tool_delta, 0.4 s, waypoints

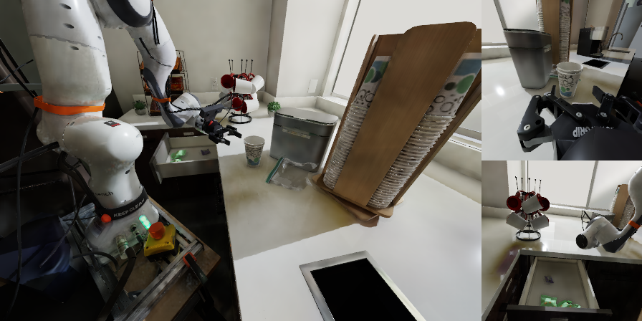R -19 313 647, 82 19 -54, -55 -2 -83, 89. Camera 412, 0 55 84, 100 -1 0

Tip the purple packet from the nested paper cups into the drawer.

R495498604500500500499
